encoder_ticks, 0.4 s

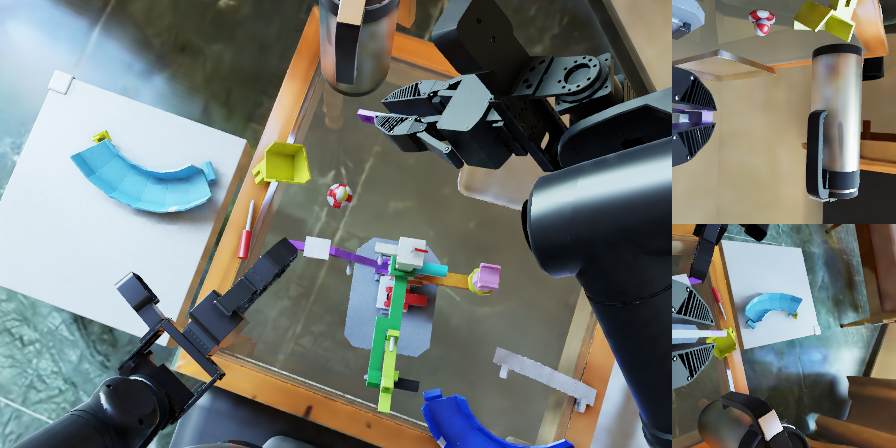R joints -30 -19 40 -110 11 63 69, 423 37 380, 3 68 -74, 98 -18 -13, 15. L joints 14 15 -30 -56 97 -3 -57, 288 122 149, 90 -43 -1, 0 -1 100, 10. Camera 172 16 1086, 18 6 -98, 31 -95 0
1702,1833,2503,800,2173,2770,2834,15,2210,2223,1704,1407,3157,2018,1405,10

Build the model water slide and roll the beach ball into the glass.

1702,1833,2503,800,2173,2770,2834,0,2196,2237,1670,1410,3184,2006,1402,0
